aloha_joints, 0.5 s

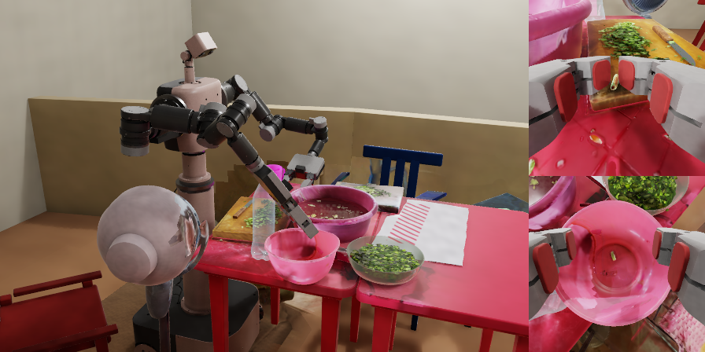R joints -7 100 -44 60 -22 -109 117, 596 -393 173, 45 38 -81, 65 -76 0, 106. L joints -126 -80 112 -56 -88 84 90, 394 85 52, -11 -92 -38, -99 13 -2, 12. Camera 957 -1736 844, -32 88 -34, 94 35 0
[-2.197, -1.399, 1.963, -0.970, -1.541, 1.470, 1.570, 0.11, -0.117, 1.752, -0.770, 1.051, -0.381, -1.906, 2.036, 1.00]

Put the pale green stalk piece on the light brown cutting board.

[-2.184, -1.396, 1.966, -0.984, -1.541, 1.463, 1.566, 0.11, -0.120, 1.747, -0.769, 1.049, -0.378, -1.905, 2.032, 1.00]
